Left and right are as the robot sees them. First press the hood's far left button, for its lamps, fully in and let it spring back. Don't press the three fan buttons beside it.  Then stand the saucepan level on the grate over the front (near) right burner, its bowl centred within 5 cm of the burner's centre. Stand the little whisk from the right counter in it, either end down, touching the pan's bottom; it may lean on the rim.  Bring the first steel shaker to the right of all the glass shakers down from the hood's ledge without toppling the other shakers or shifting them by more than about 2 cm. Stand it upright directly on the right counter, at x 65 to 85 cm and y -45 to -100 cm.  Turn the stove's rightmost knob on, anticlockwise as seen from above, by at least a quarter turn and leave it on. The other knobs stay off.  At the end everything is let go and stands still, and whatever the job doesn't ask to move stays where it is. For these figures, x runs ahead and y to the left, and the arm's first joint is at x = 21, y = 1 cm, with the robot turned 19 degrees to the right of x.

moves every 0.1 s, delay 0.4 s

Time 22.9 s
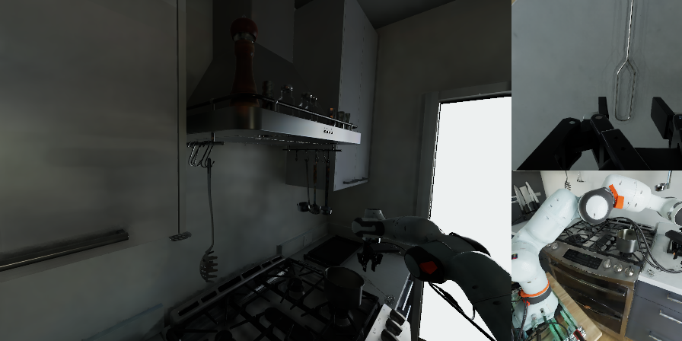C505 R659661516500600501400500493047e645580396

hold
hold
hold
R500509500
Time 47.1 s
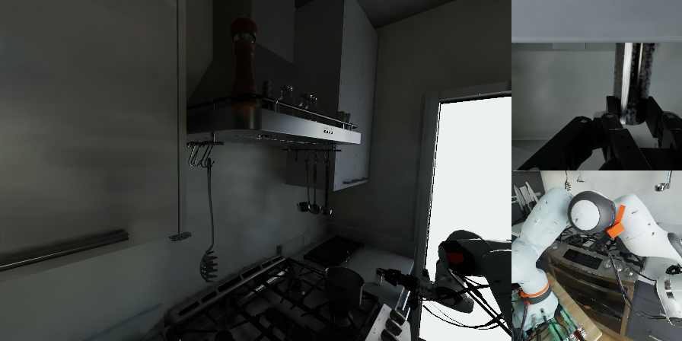C505 R669657511429498571429499429032e670575390

R510493495
R517484488
R522477472497500497500
R523472457494500494500
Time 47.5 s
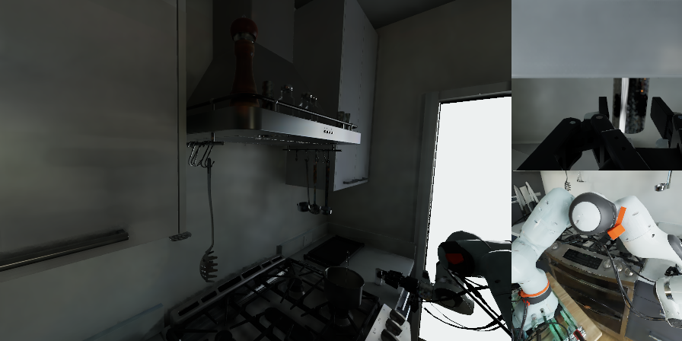C505 R669660510430500571429499430046e670576391

R510468442486499487500
R496465432480500482500
R483464428475500478500
R473462425473501477500
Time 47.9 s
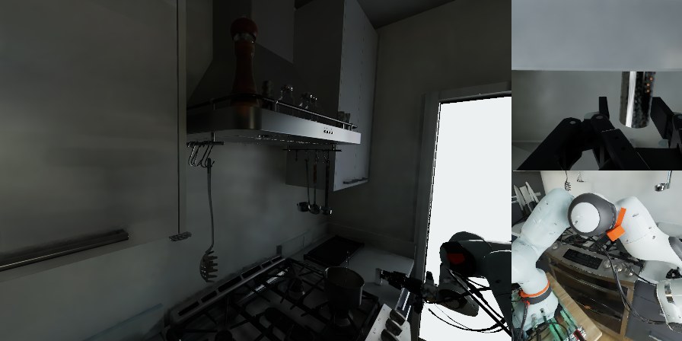C505 R674660508431502572428500431046e671575389

R469467423472501477500
R469473421473502477500
R470482422473502477500
R471489423474503478500
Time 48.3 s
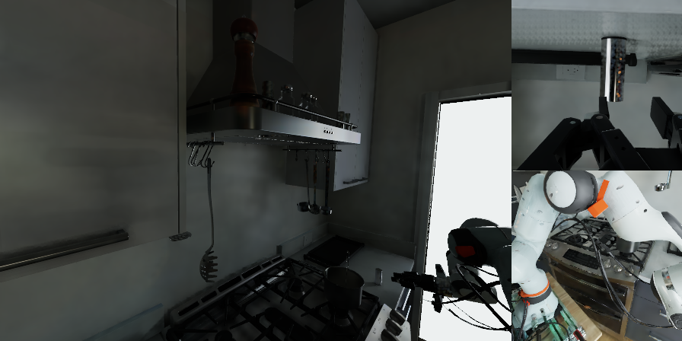C505 R678656495433528569429502429046e666560378

R471496425474503478500
R471500428475503478500
R471503430475503477500
R471504432475503477500
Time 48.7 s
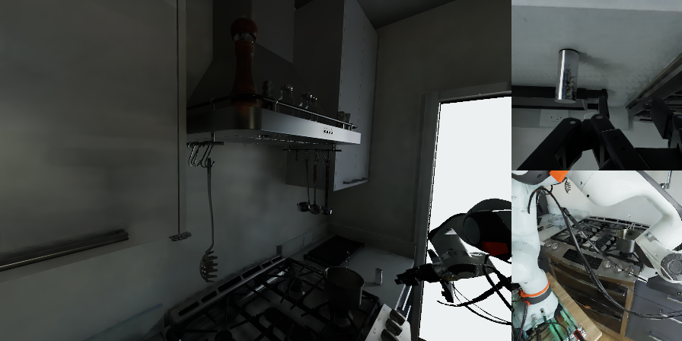C505 R672650480443559558430502429046e657544360

R473504435477504478500
R476503439479504479500
R479510448483504482500
R482517455484504485500
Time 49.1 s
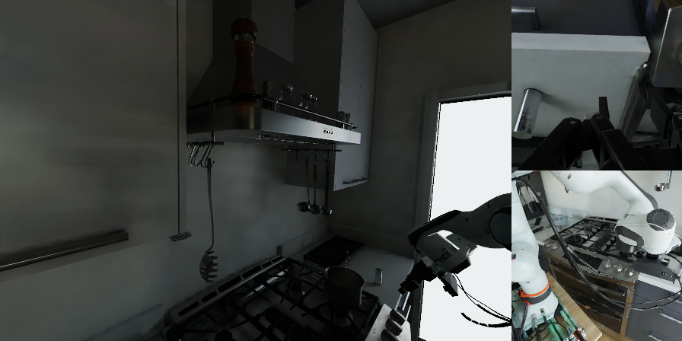C505 R664652461465587535430500428046e653537343

R488526469489504490500
R492533481492504495500
R496532490495504497500
R499530496497504498500
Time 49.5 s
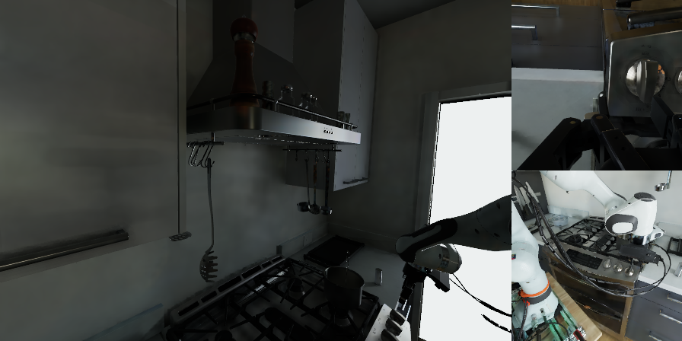C505 R655655449485598516431501428046e651536335

R499524498498504499500
R497518498499503499500
R497510498499503500500
R497504497500503500500
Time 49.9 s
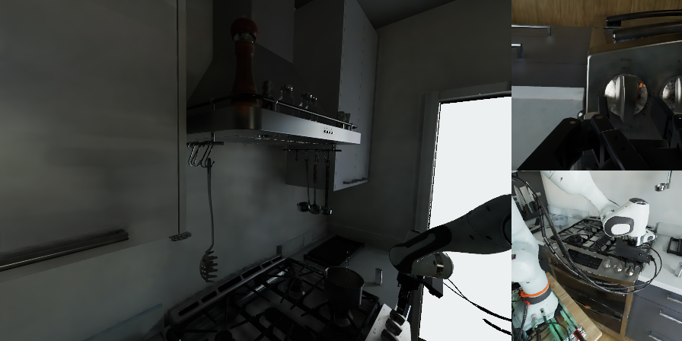C505 R651663445491599509430500428046e649536338

R498500497500504500500
R498498496500504501500
R498498496500504501500
R498498495499503501500
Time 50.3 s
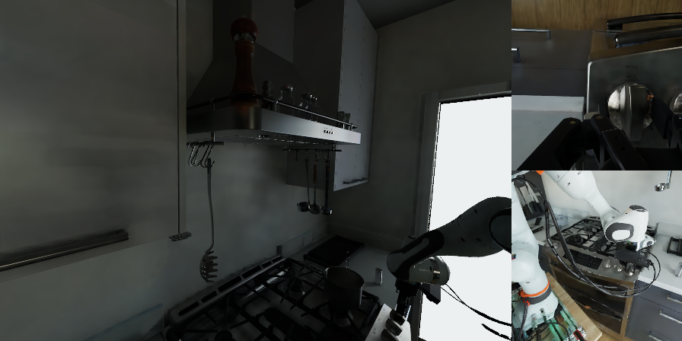C505 R651669445492599508430500428046e649537343

R498498495
R498498495
R498498495
R498498495
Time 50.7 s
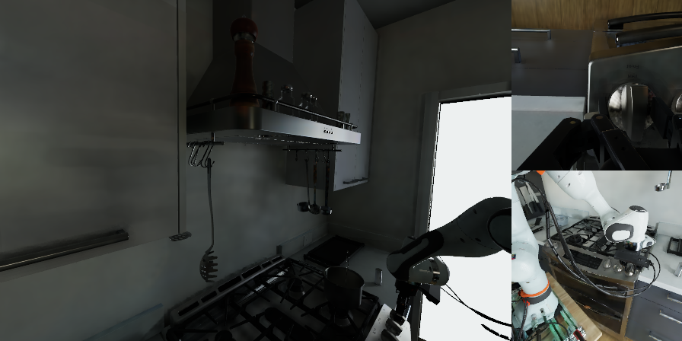C505 R651669445492599508430500429046e649537343

R499498495
R499498495
R500498496
R500499498
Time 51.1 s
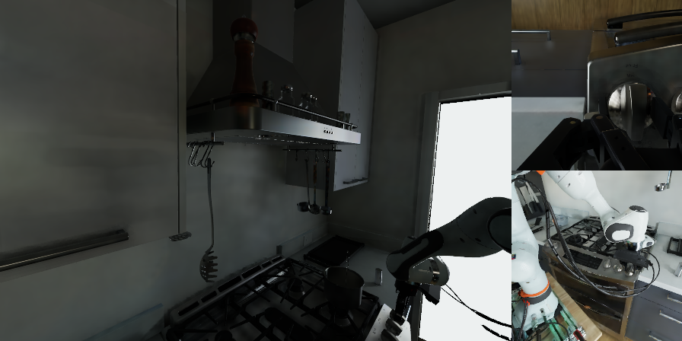C505 R651669445492599508428500430046e649537343

hold
hold
hold
hold
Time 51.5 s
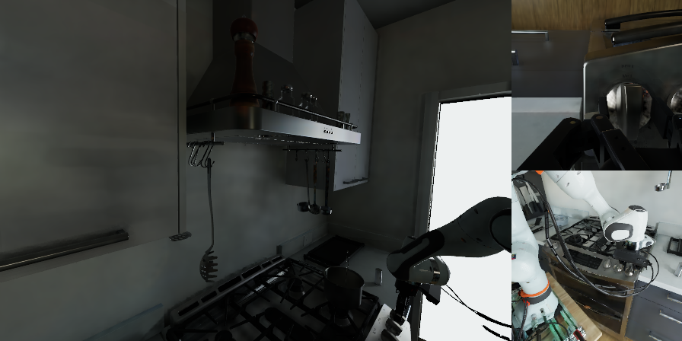C505 R650668444492599508428499430046e649537342

R500501500500500500460
R500501500500500500460
R500501500500500500460
R500500501500500500468
R500500501500500500478
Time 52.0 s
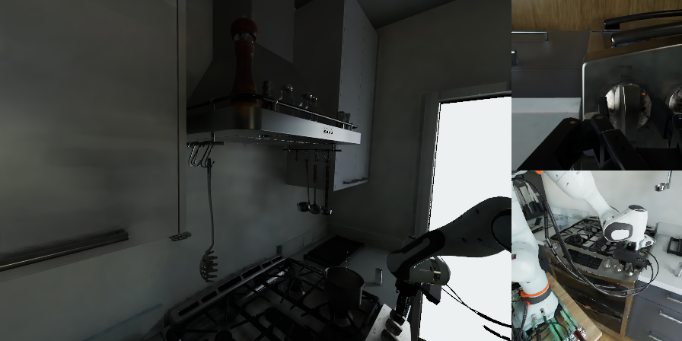C505 R650668444492599507428499430044e649537342

R500500501501500499488
R500500502503492497487
R500500502505484495487
R500500502509469491490
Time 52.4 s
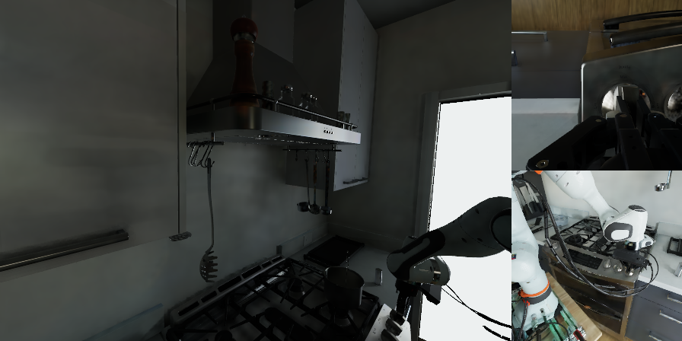C505 R650668444492599507428499430012e649537342

R500500502513457488490
R500500502517445485490
R500500502519439483490
R500500502520435482490
R499500502520434481490
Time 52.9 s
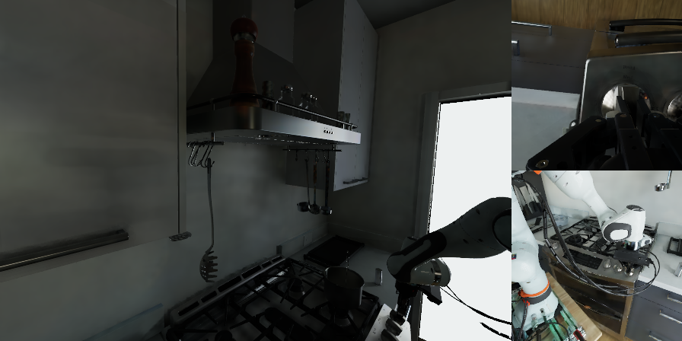C505 R650668444494599510440505420012e649537341

R499500501519436482490
R499500501518439482490
R499500500516444484490
R499500499515446484490
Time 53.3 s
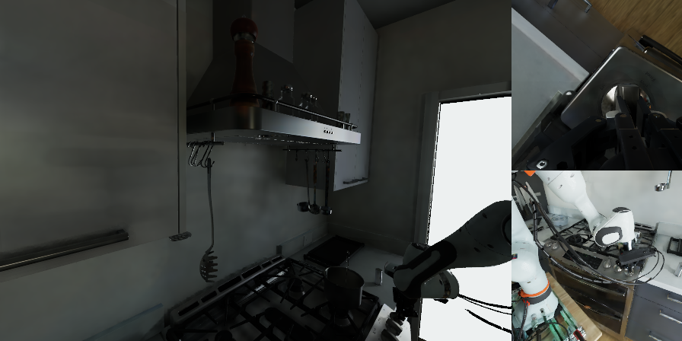C505 R650668444500597525496525403013e649536337

R499500499513453486490
R499500499512459487490e539504501
R500500498509470490490e533504500
R500500498506480494490
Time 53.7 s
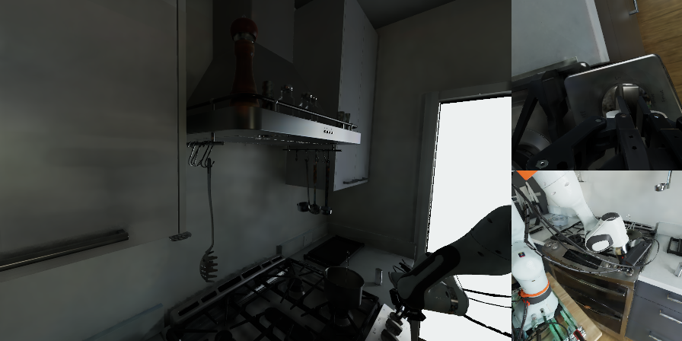C505 R650668445496592539549536420012e652536336

R500501498504489496490
R500501498503493497490
R501501498502495498490
R501501498502496498490
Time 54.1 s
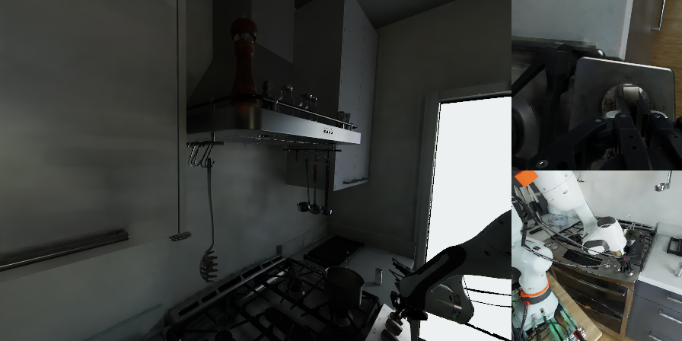C505 R650668445491589544574536443013e658537336

R501501498501497498490
R501501497501497498490
R501501497501497498490
R501501497501497498540
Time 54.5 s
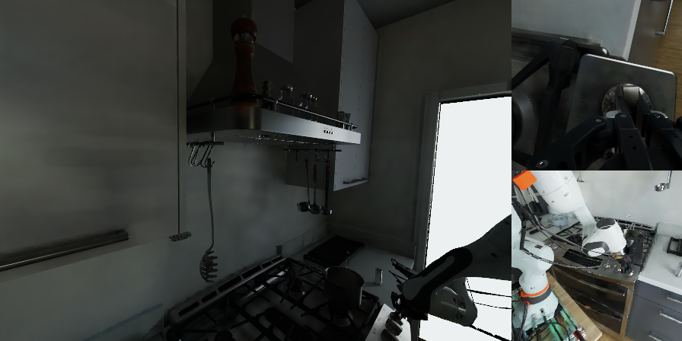C505 R650668445489588546578536449013e662537336

R501501497501498498540
R501500498501498499540
R502497503502499499540
R502496504502500499540
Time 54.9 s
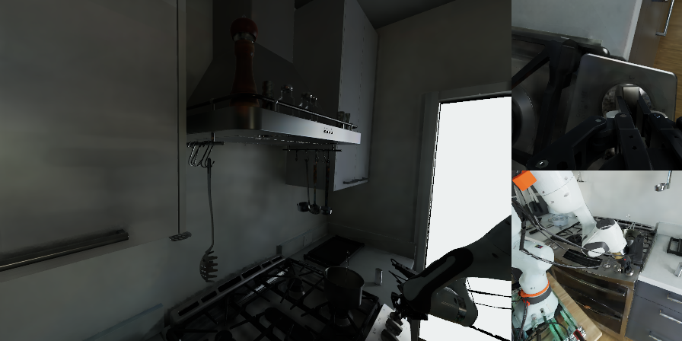C505 R650668445489588546579536450013e662537336

R503494506502500499540
R503494506502500499535
R503495505501500500526
R502496505501500500517
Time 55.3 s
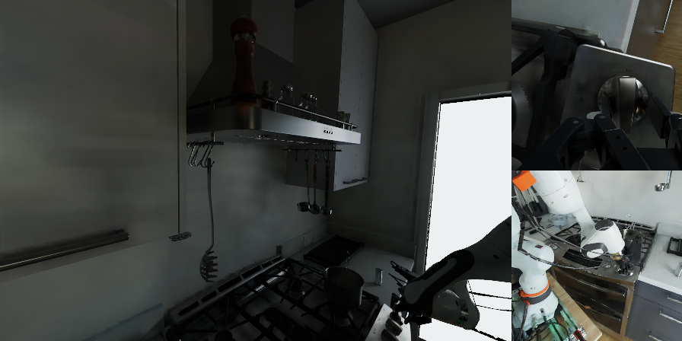C505 R650670443489589545580535451046e662537336

R502496504501500500507
R501497503
R501498502
hold
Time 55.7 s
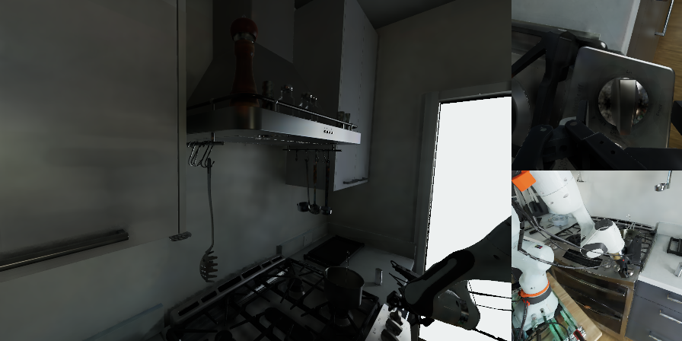C505 R650669443489588546580535452083e662537336

hold
hold
hold
hold
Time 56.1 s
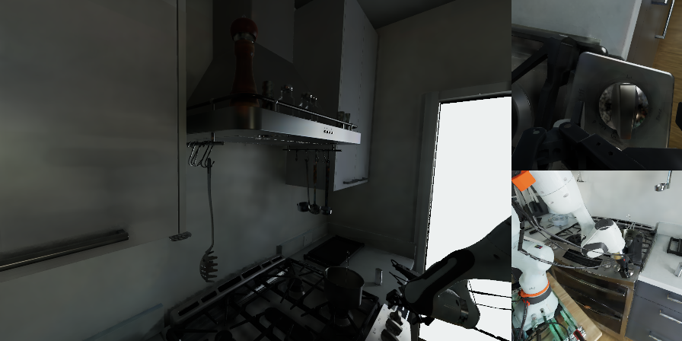C505 R651668444490588547580535452086e662537336

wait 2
R503488496
R506475492
R511460487e506497441
R515449482e512501424
R515451480499502502500
R511458480499503503500
R502476483498503503500
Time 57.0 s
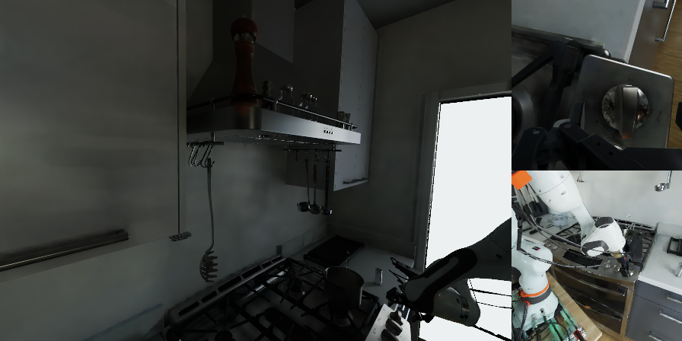C505 R651665444490588547582534453086e662537332

R495493485498503503500
R492506488497502502500
R492512490496502502500
R494513492496503502500
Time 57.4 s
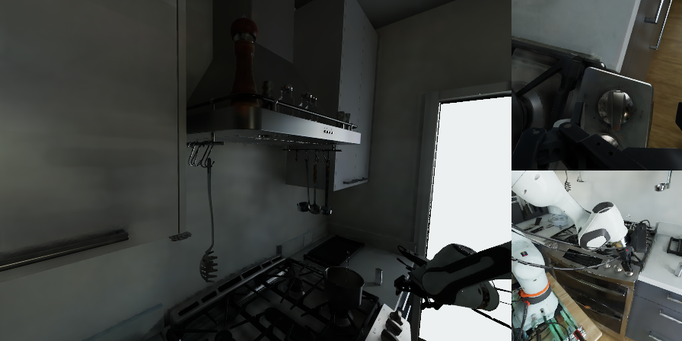C505 R657650442490587548582534454086e664537315

R495511493496503502500
R495509495497502501500
R496507497
R498504500
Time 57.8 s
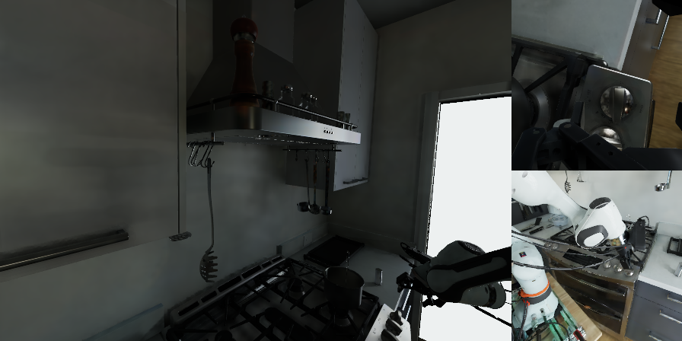C505 R657647440489587549582536455086e665538309

R500502501
hold
R500499502
R500499502
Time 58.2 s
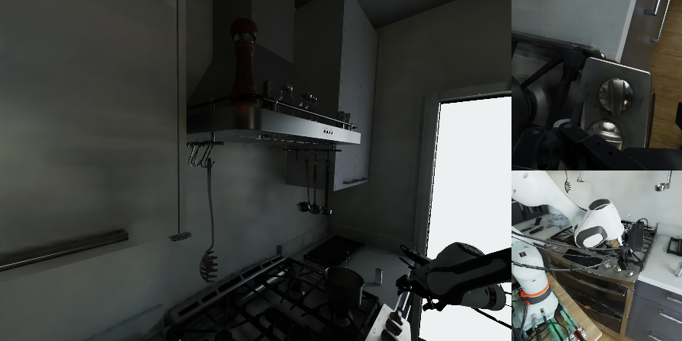C505 R655649439489588547580536452086e665538310

R500499502
R500499502
R500499502
R500499502
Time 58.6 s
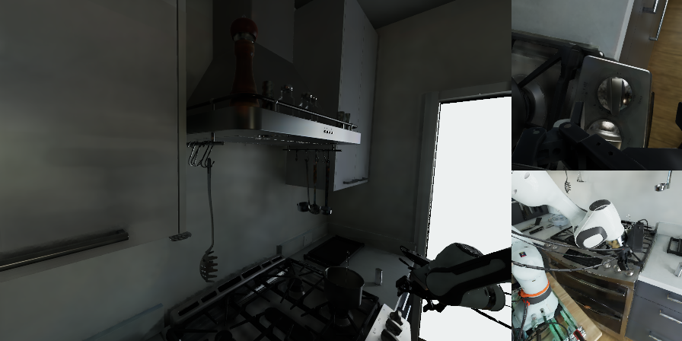C505 R655650438489588546580535452086e665538310

R500499502
R500499502
hold
hold
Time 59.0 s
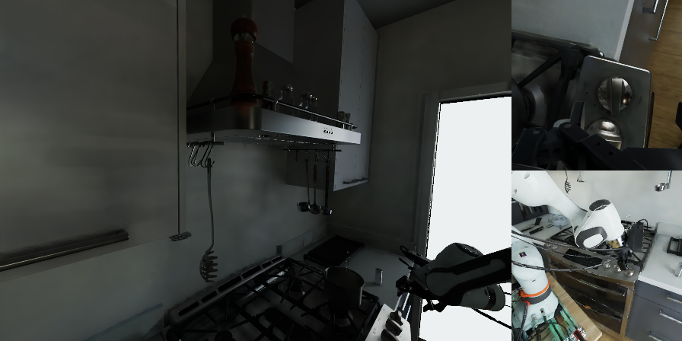C505 R655650438489588546580535452086e665538310

hold
hold
hold
hold
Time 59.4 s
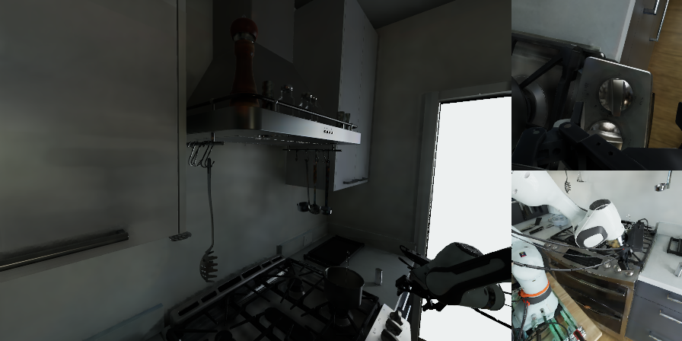C505 R655650439489588547580535452086e665538310

hold
hold
hold
hold
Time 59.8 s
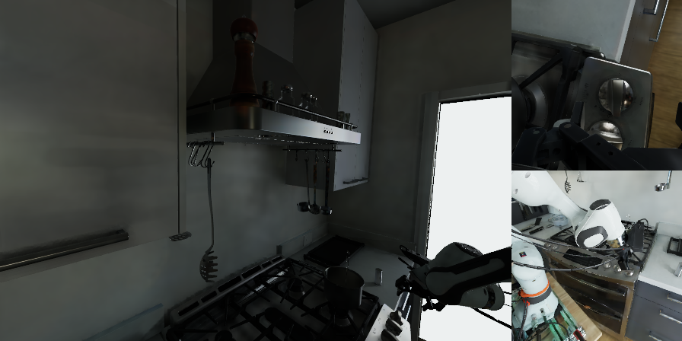C505 R655650439489588546580535452086e665538310

done
